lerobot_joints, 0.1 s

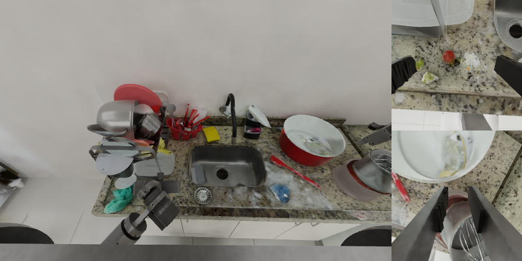R joints 119 -35 -55 -86 28 121 -48, 558 -769 238, 31 1 -95, 41 -90 12, 24. L joints 82 114 -52 -93 42 102 -46, 398 149 110, 45 2 -89, 5 -100 0, 96. Torso joints 227. Base. Camera 62 1 846, 68 0 -74, 1 -100 0
{"right_j1.pos": 119.1, "right_j2.pos": -35.0, "right_j3.pos": -54.6, "right_j4.pos": -85.6, "right_j5.pos": 28.5, "right_j6.pos": 121.4, "right_j7.pos": -47.6, "right_grip.pos": 25, "left_j1.pos": 82.3, "left_j2.pos": 114.4, "left_j3.pos": -51.5, "left_j4.pos": -93.0, "left_j5.pos": 41.9, "left_j6.pos": 102.5, "left_j7.pos": -46.5, "left_grip.pos": 100, "t1.pos": 227.2, "forward.pos": 0.0, "left.pos": 0.0, "turn_left.pos": 0.0}

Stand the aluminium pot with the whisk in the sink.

{"right_j1.pos": 118.2, "right_j2.pos": -32.6, "right_j3.pos": -44.0, "right_j4.pos": -77.1, "right_j5.pos": 21.5, "right_j6.pos": 120.6, "right_j7.pos": -58.0, "right_grip.pos": 25, "left_j1.pos": 82.3, "left_j2.pos": 114.4, "left_j3.pos": -51.5, "left_j4.pos": -93.0, "left_j5.pos": 41.9, "left_j6.pos": 102.5, "left_j7.pos": -46.5, "left_grip.pos": 99, "t1.pos": 227.2, "forward.pos": 0.0, "left.pos": 0.0, "turn_left.pos": 0.0}
